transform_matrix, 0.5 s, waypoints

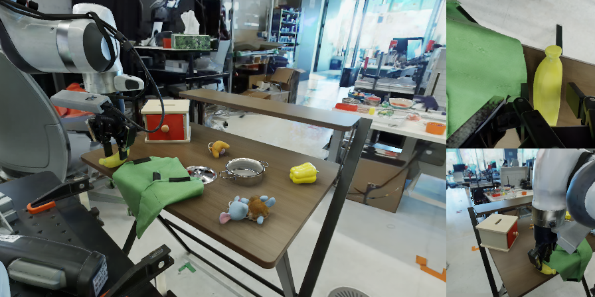R 469 288 33, 0 0 -100, -41 91 0, 46. Camera 236 -346 325, 65 65 -40, 71 -70 3
matrix: -0.911 -0.413 0.001 0.469 -0.413 0.911 -0.003 0.288 0.000 -0.003 -1.000 0.033; gripper: 0.046

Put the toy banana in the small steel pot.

matrix: -0.911 -0.413 0.001 0.468 -0.413 0.911 0.004 0.289 -0.002 0.003 -1.000 0.017
